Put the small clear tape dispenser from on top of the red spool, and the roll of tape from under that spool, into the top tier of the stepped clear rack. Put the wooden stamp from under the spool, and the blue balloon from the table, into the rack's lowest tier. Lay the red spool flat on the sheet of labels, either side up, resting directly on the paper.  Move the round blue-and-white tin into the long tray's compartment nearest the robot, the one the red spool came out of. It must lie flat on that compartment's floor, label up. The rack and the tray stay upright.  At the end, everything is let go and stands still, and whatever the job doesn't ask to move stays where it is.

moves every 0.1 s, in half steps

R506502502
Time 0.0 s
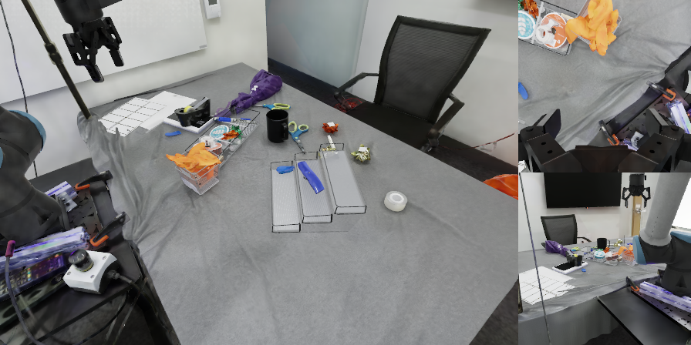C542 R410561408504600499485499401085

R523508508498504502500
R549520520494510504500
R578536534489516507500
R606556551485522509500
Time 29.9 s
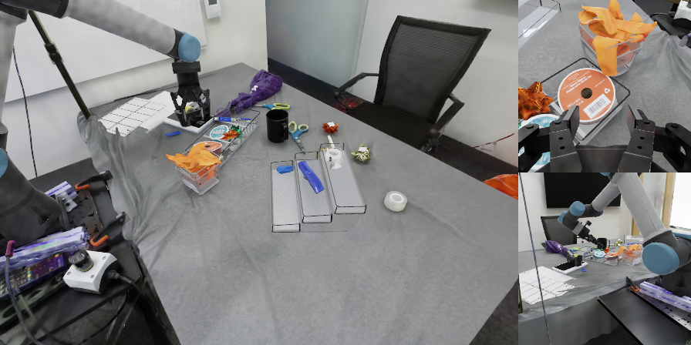C542 R438622456513563423403491476049

R506516470
R507520464
R507520458
R507520458
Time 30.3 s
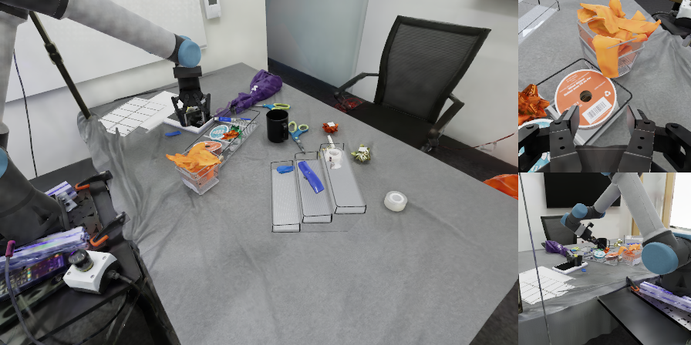C542 R439625453513563423403491476049

R507520456
R507520456
R507518456
R507518458
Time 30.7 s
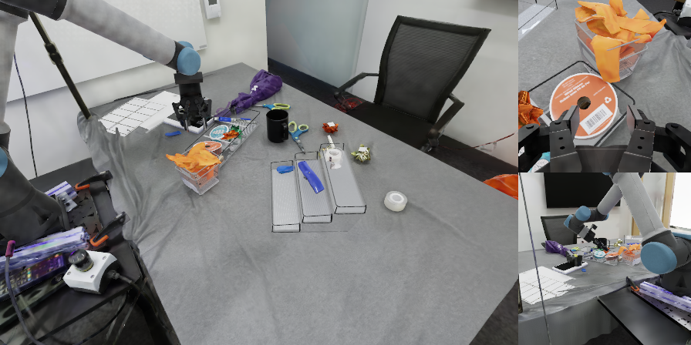C542 R440628448513563423403491476049

R507512466
R507512468
R506510470
R506510472
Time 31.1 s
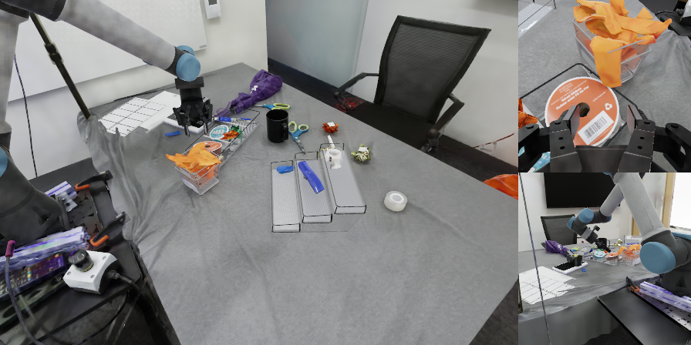C542 R441630444513563423403491476049

R504510474
R504510474502500498500
R504508476
R504508478
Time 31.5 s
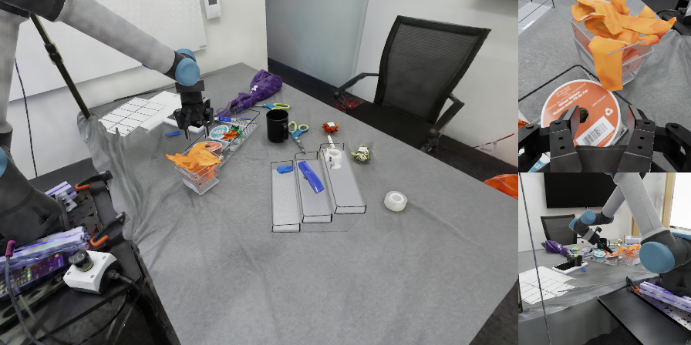C542 R441632441513563424403491476049

R503508482
R501508484
R501508486
R501508488
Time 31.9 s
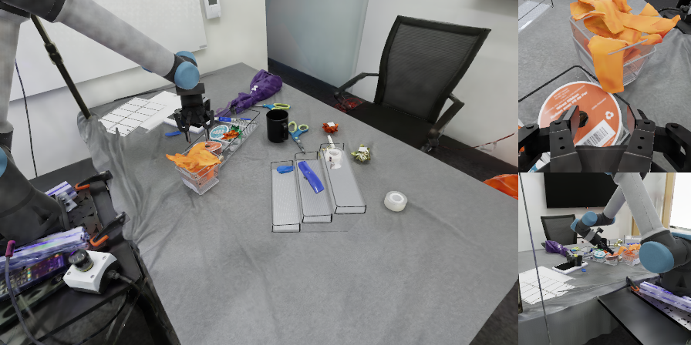C542 R442633439513563424403491476049

R501508488
R501508490
R501508492
R499508492
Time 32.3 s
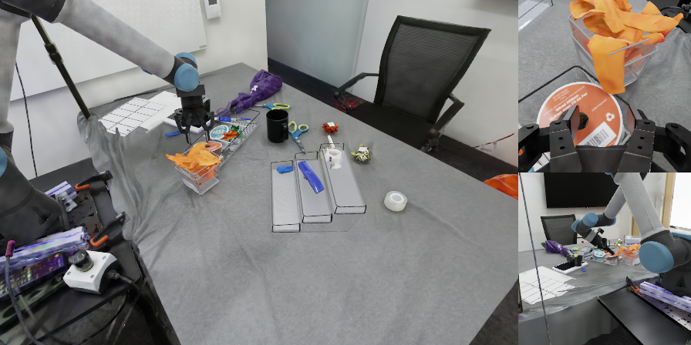C542 R442634438513564424403492476049

R498508494
R498508494
R498508494
R498508494
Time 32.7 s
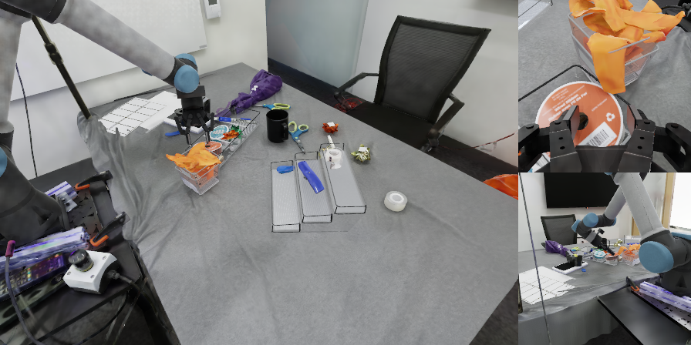C542 R442635438513564424403492476049

R498510494
R498510494
R498510494
R498510494
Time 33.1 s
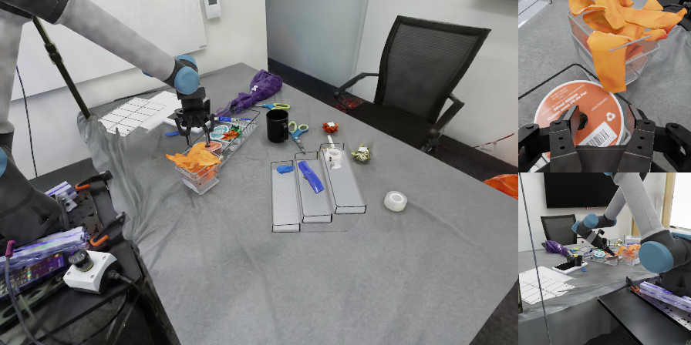C542 R442636437513564424403492476049

R498510494
R498508494
R496508496
R496506496
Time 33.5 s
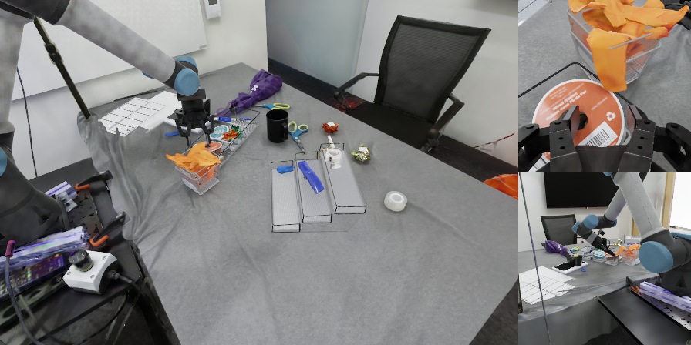C542 R442637437513564424403492476049

R496504496
R498504496
R498502498
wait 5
R500500500500500500460
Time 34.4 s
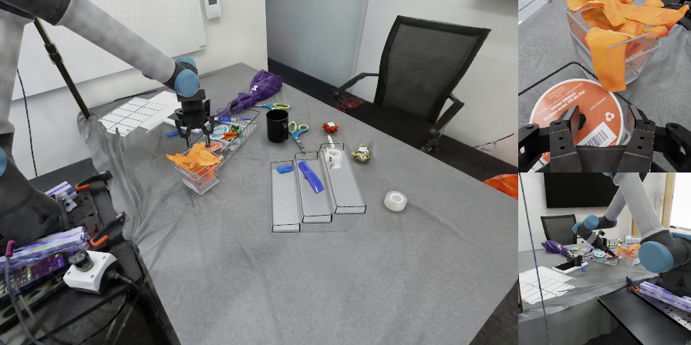C542 R442637437513563424403492476049

R500500500500500500460
R500500500500500500460
hold
R500500500500500500460
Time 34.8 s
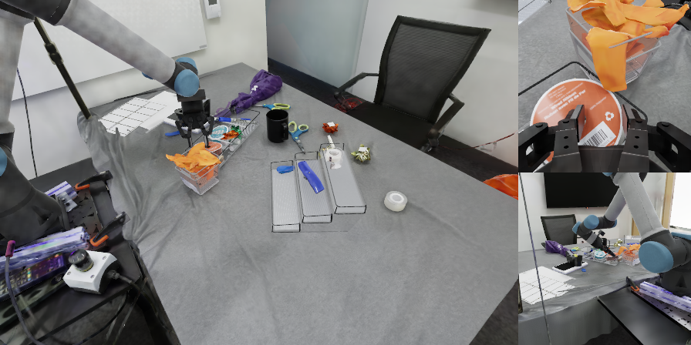C542 R442637437513563424403492476038

R500500500500500500463
R500500500500500500463
R500500500500500500463
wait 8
R500500498510500497490
R500500498520500496490
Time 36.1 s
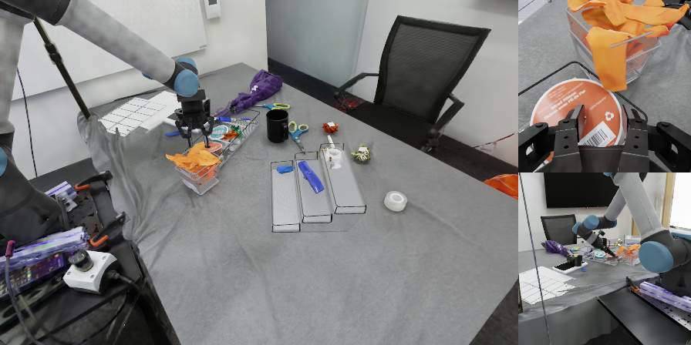C542 R442637437514564424403492476038

R500498496531500494490
R500498494539500495490
R500496494543500495490
R502494494543498495490
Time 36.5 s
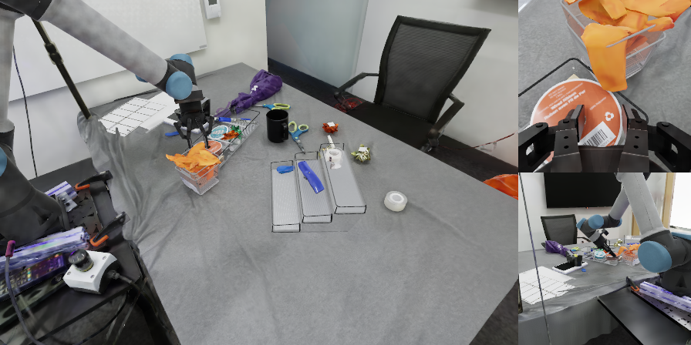C542 R442638436515574434403497475038

R502490496545498494490
R502488496545498494490
R502484496545500494490
R502482496545500494490
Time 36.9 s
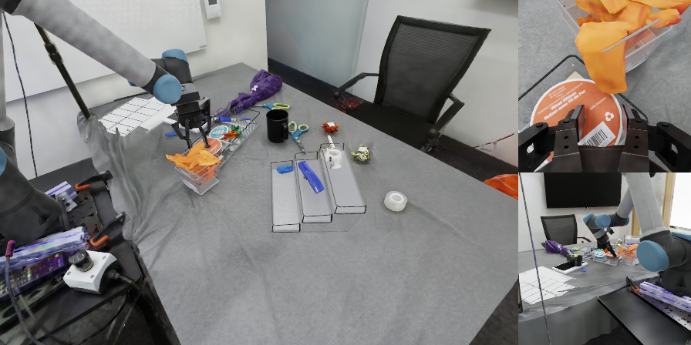C542 R442637435517584448403504475038

R504482496544500497490
R504482498546500500490
R504482500546500506490
R502482504546500508490
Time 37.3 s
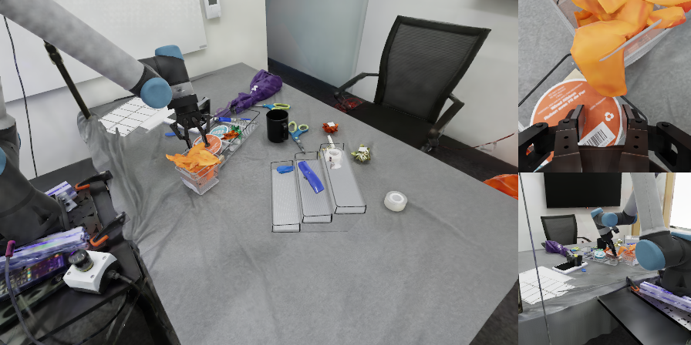C542 R442636435516592465403508476037

R501482508543498513490
R499482510541498517490
R499478516533498519490
R496476520525498518490
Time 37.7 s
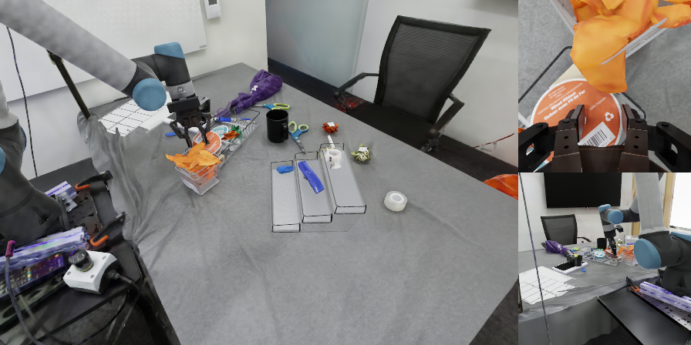C542 R442634436510597480403505477037

R496472524513500513490
R496466528505500510490
R496458528488500505490
R496450530474498500490
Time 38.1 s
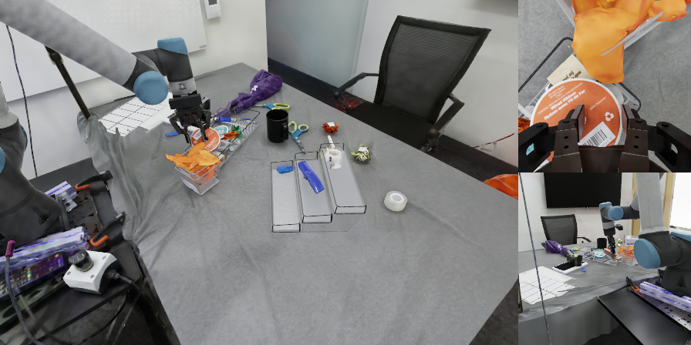C542 R441631438505598482403500477037

R496446528466498497490
R496444526460498495490
R494438528458498493490
R494434528459498491490
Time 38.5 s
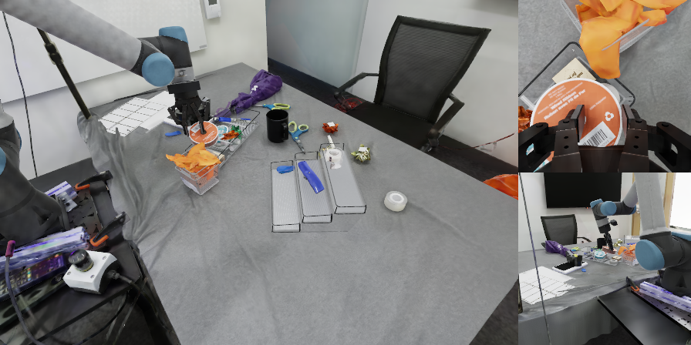C542 R440625441506594467403498476037

R490424529459498489490
R488416531459498487490
R485408533459496487490
R483402533459496485490
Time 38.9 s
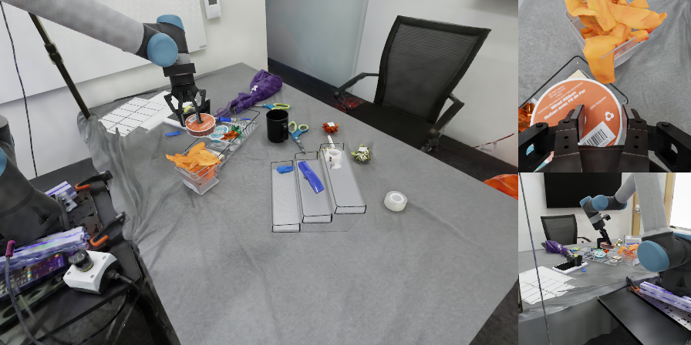C542 R438616444510586451403498476037

R486424527469498489490
R490446519479498492490
R495468514488498495490
R497482508494498498490
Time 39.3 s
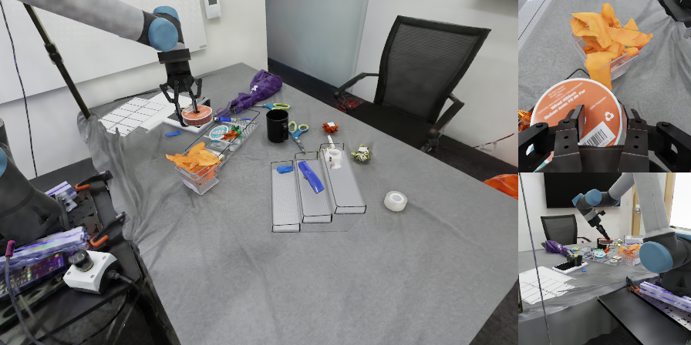C542 R437609446513580442403498475037

R500490506
R500492506
R502496504
R502498504
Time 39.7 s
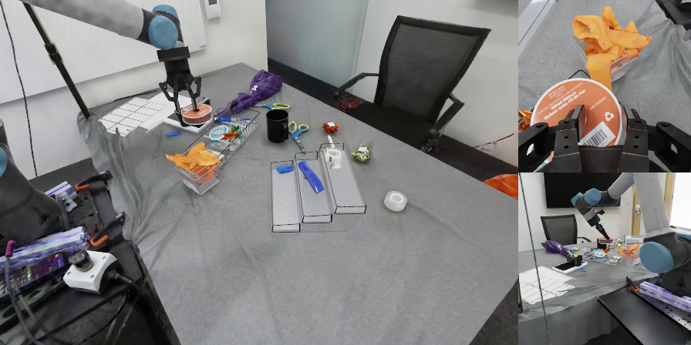C542 R437608446514579441403498475037

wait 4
R498502504
R493506517502492502490
R483510539504480504490
R471516564508464507490
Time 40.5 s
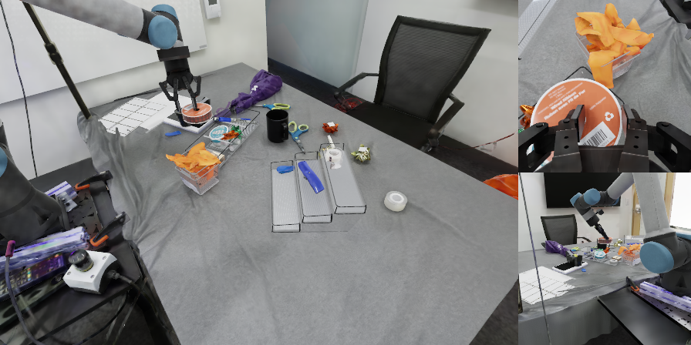C542 R436608449516580442404498471037

R457522591509448509490
R439526616511432511490
R421530638511418513490
R401530655511406513490
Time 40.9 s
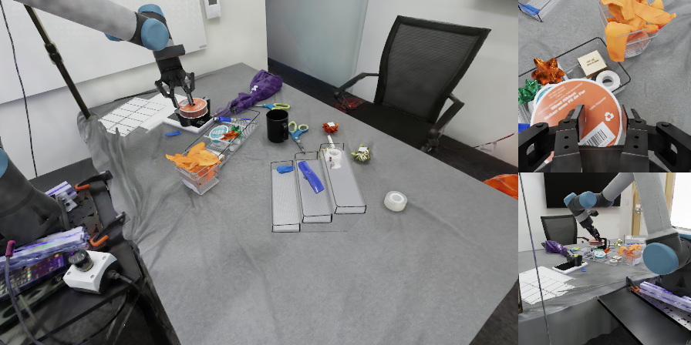C542 R430611462527583452415497447037

R382530667509396513490
R362528676507388511490
R344526676507380509490
R326520675506376504490
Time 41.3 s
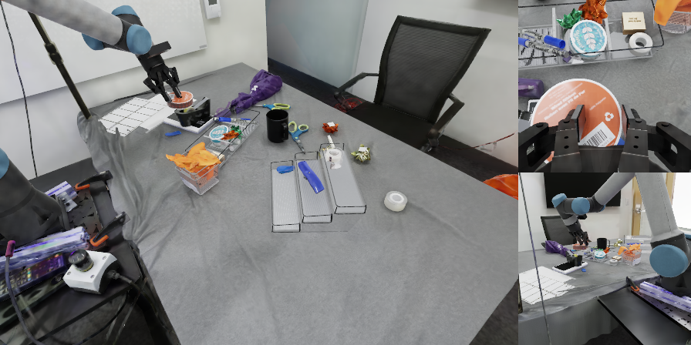C542 R415614483541587471447496415037

R310516668504372502490
R299510657502372498490
R294504642500376494490
R292500624499380490490
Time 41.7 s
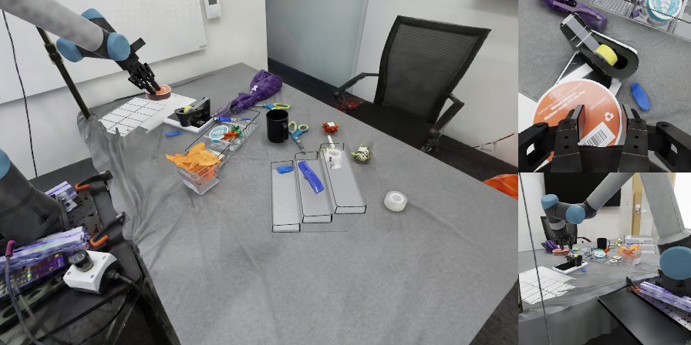C542 R392615503550587497498498400037

R297496606499388488490
R306492589499396486490
R322492570499408486490
R343490554501422486490
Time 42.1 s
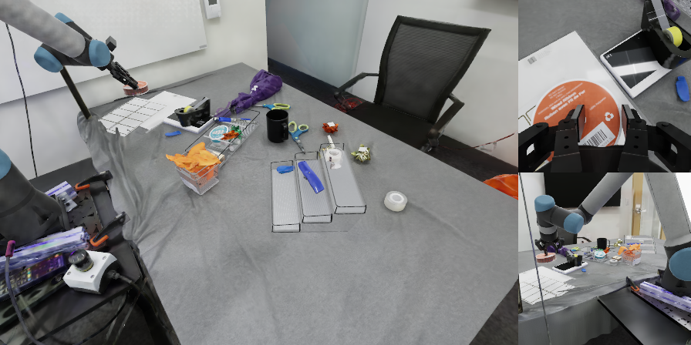C542 R372614515551584518537497407037

R373492538501436488490
R406494525501454490490
R439498513500470494490
R465502505500484496490
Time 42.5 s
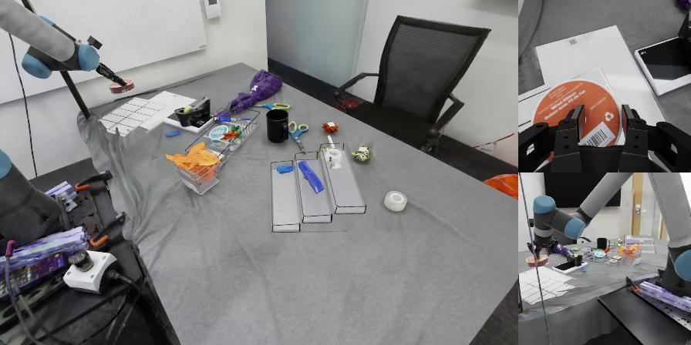C542 R357612520549581531559495420037

R482504501498492498490
R490504497
R494504498
R496504496
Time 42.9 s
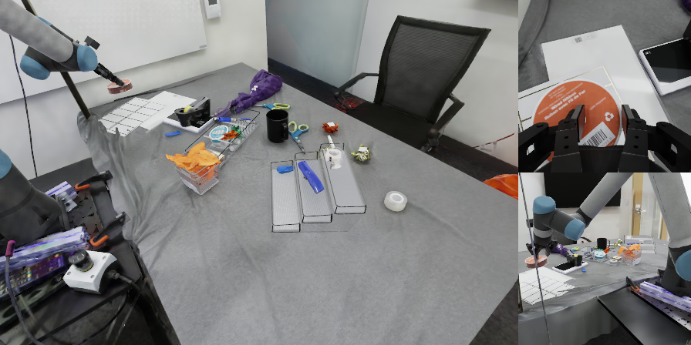C542 R355613520549581532561495421037

R498502498
hold
hold
hold
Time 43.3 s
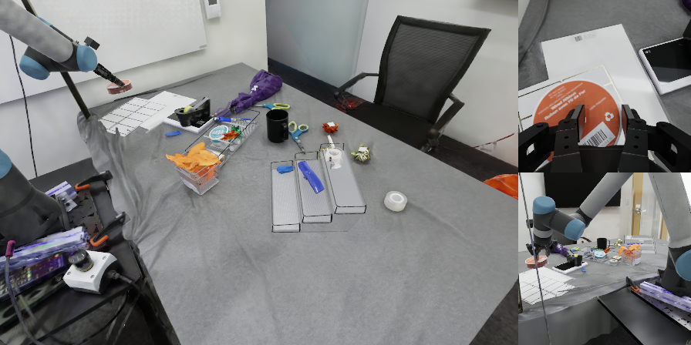C542 R355613520549581532561494421037

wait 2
R502512500
R502524500
R502534500
R502542500502500502490
R502546500
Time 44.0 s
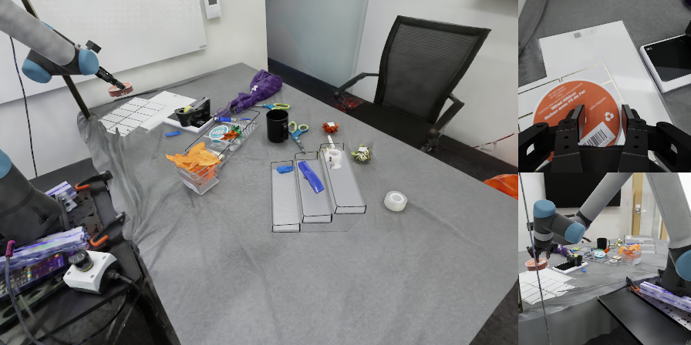C542 R355616520549581532561494421037

R502548500
R502548500
R502550500
R502550500
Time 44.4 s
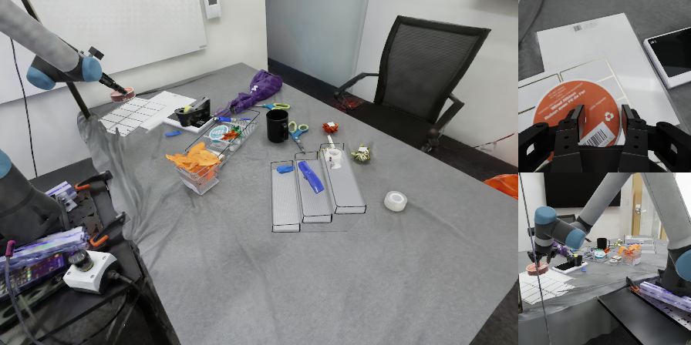C542 R354622520548581532562495421037

R504550500
R504550500
R504550500
R504550500
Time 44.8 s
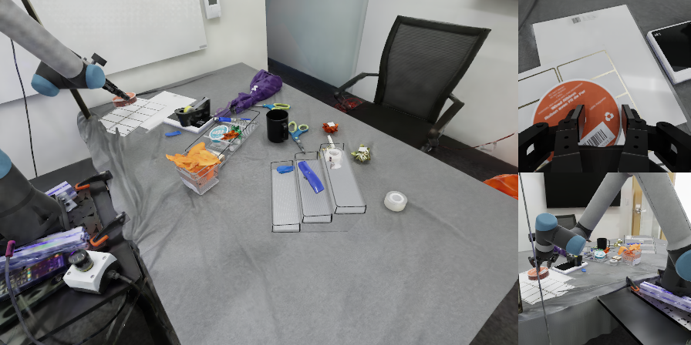C542 R354628520548581532562495421037

R504550500
R504550500
R504550500
R504550500
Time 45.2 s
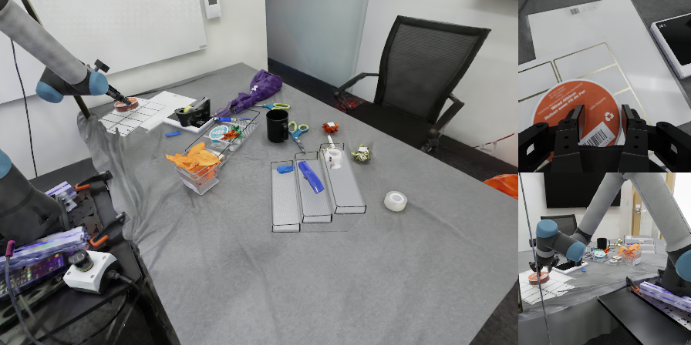C542 R354634520548581532562495421037

R504550500
R504550500
R504550500
R504538500
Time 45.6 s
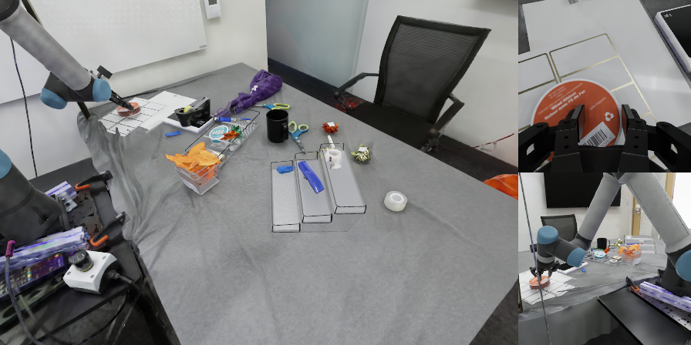C542 R354640520548581532562495421037

R504526500
R504514500
R504506500
hold
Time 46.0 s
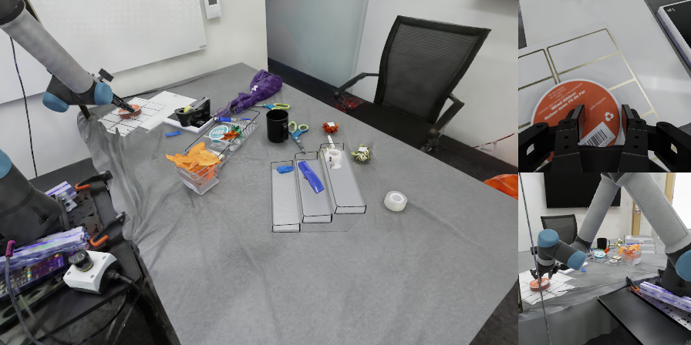C542 R355642520548581533562495421037

hold
hold
hold
R502500498500500502514
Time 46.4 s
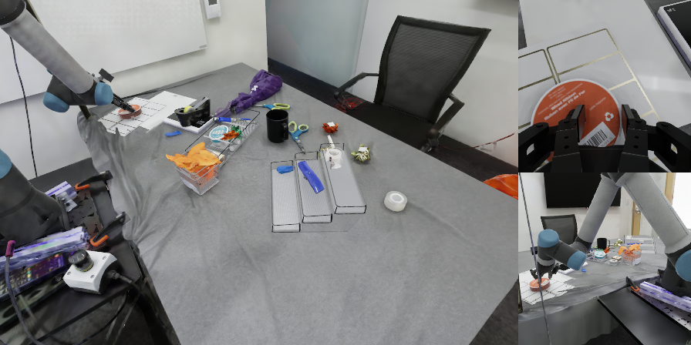C542 R355643520548581533562495421037

R502500498500500502511
R502500498500500502511
R500500498500500500511
R500500498500500500511
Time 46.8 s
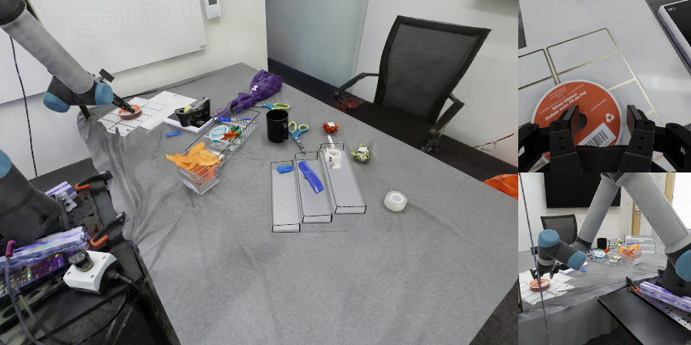C542 R355643520548582533562496421048

hold
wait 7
R500484500
R500470500
R500448500
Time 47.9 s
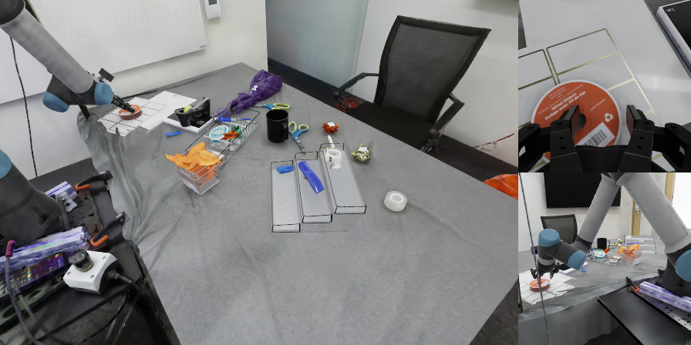C542 R355642519548582533562496421048

R500430500
R500408500497508508479
R500390500493518517479
R498374500490528527479
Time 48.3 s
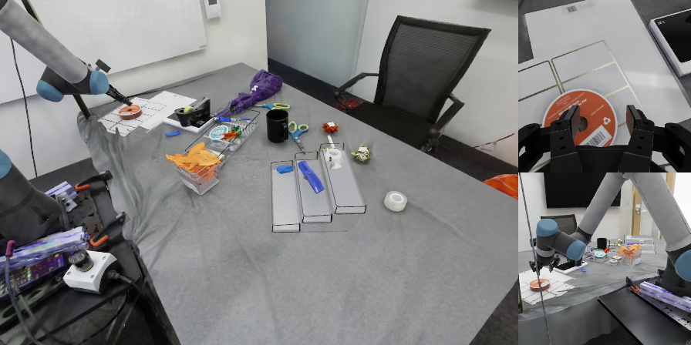C542 R355632519546583530559496420044

R498362500487534533490
R498354498485540539487
R498350498485542541500
R498382498488532531500
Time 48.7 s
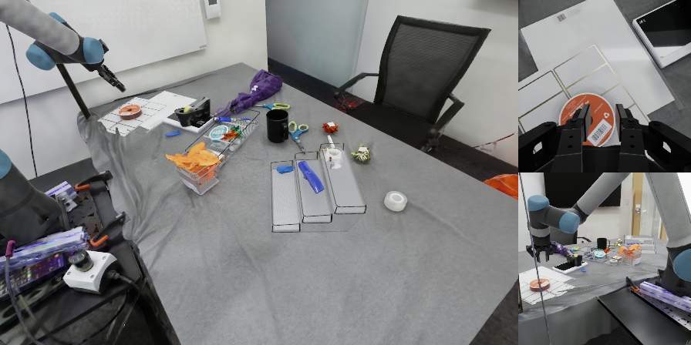C542 R355616519537591518547499412027

R498416498492522521500
R498450500497514512500
R500472502500506506500
R500484502
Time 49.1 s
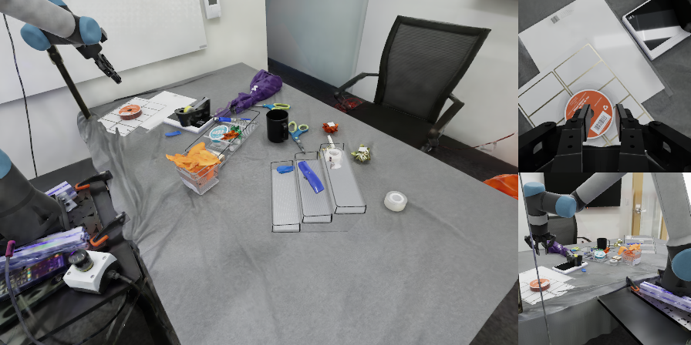C542 R354608519532594513540499409027

R500490504
R500494504
R500498502
R502500502
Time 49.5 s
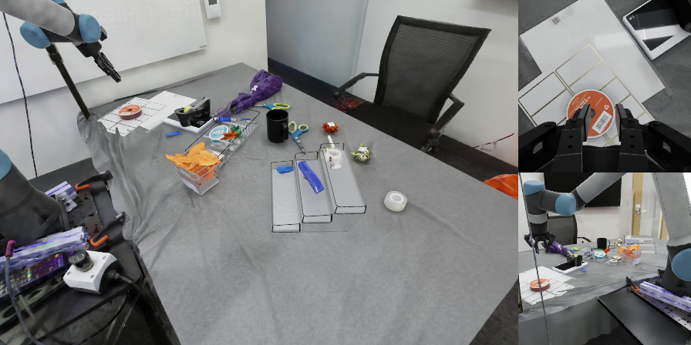C542 R354607519531594514540500408027

hold
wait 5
R512506495498504502500
R548512482498514504500
R601520462498528506500
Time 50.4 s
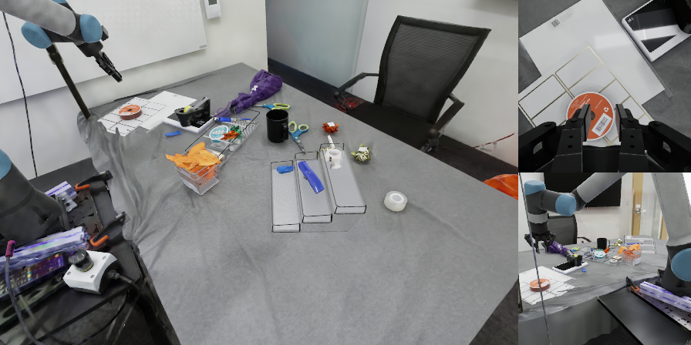C542 R357607519531594513538500408027

R662532433497544510500
R719542399499562514500
R684534412499552512500
R710540382501564514500
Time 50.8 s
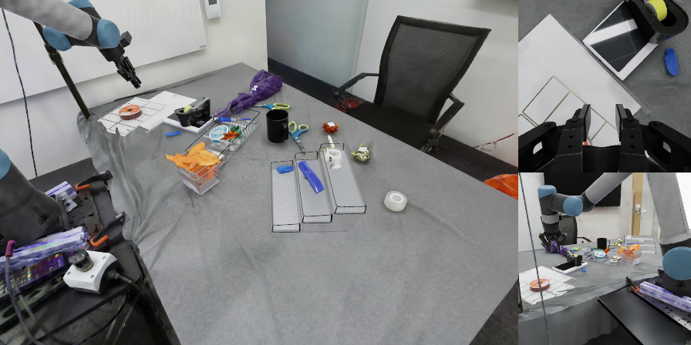C542 R379612510529596506519501402027

R729544350501574516500
R685536372501560514500
R701540339501572516500
R706544310503580516500
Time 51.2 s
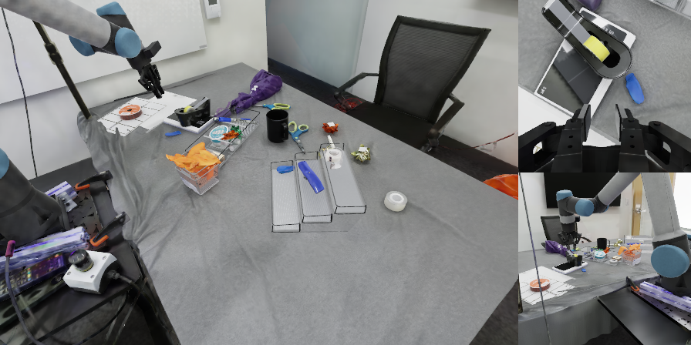C542 R404617493524597499491501400027

R661534342503564514500
R665538314505572514500
R654540300505576514500
R617530339505560512500
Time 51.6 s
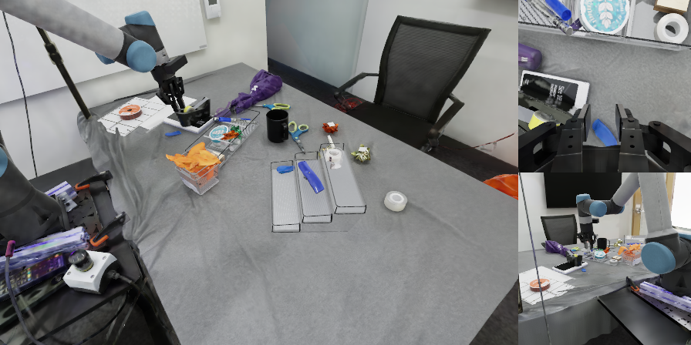C542 R425621471517598494461501408027

R610532330505562512500
R593530335505560512500
R580526346505556510500
R560520374503546508500
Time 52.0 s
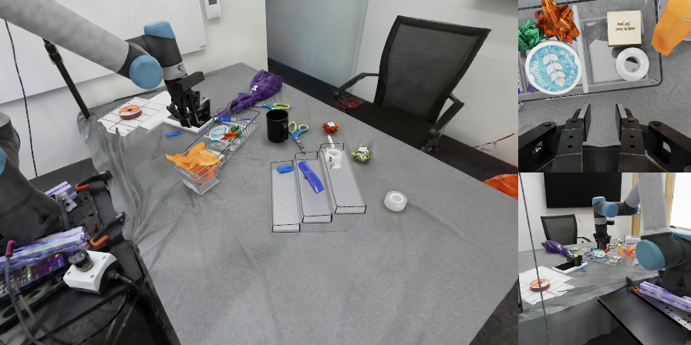C542 R437625452510599493440500420027

R539514415504530506500
R520508449502518502500
R508504475502510502500
R503502488
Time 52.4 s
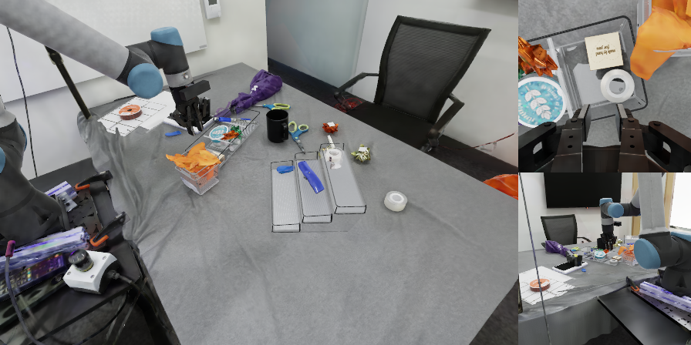C542 R441627444508599493432500426027

R500500494
hold
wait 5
R502512498498498498500
R504522496
